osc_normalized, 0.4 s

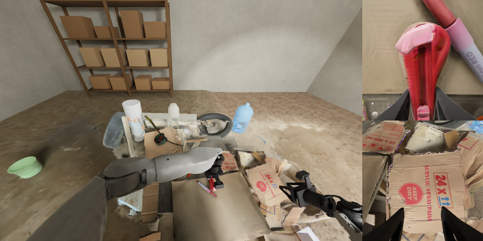R 430 -462 117, 74 20 -65, 26 -96 0, 45. L 525 -116 26, -1 1 -100, -14 99 1, 30. Base. Camera 153 61 727, 81 1 -58, 1 -100 0

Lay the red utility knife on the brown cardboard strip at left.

[0.010, -0.005, 0.012, -0.003, 0.001, -0.001, -0.01, -0.157, 0.012, 0.223, -0.016, -0.014, 0.009, 1.00, 0.000, 0.000, 0.000]
